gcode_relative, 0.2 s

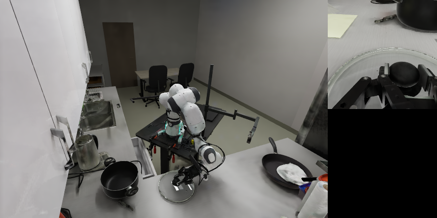R 418 285 53, 77 -56 -30, -58 -81 0, 46. Camera 1088 642 967, -74 -51 -45, -57 82 0

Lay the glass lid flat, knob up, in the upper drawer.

G91 G1 X-0.8 Y-0.5 Z0.9 A-0.4 B-0.3 C0.1 S5.9
